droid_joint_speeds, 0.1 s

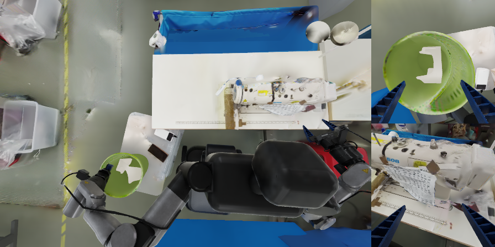R joints 34 -28 -55 -124 84 -73 39, 244 -421 237, 75 29 -59, 37 -93 1, 101. L joints 92 58 56 -87 -70 -60 -98, -110 675 248, 2 19 -98, 95 -30 -4, 99. Camera 156 220 1113, 6 5 -100, 7 -100 -5

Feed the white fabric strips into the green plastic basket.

[0.00, 0.00, 0.00, 0.00, 0.00, 0.00, 0.00, 0.00, -0.02, 0.00, -0.03, 0.00, -0.01, 0.02, 0.01, 0.02]
